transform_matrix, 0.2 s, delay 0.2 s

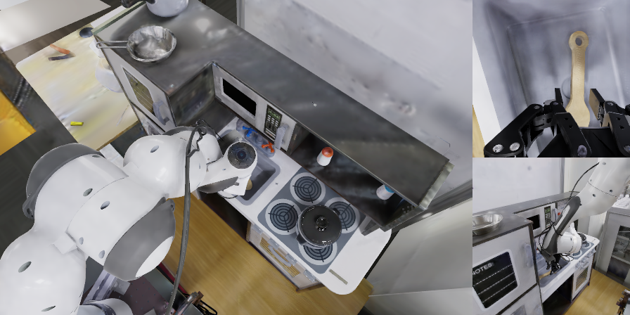R 601 41 -30, 20 22 -96, 95 -28 14, 40. Camera 272 -244 952, 34 29 -89, 65 -76 0
matrix: 0.233 0.952 0.200 0.601 0.937 -0.275 0.216 0.041 0.260 0.136 -0.956 -0.030; gripper: 0.040

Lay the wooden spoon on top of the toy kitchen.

matrix: 0.233 0.950 0.205 0.611 0.935 -0.278 0.222 0.042 0.268 0.140 -0.953 -0.038
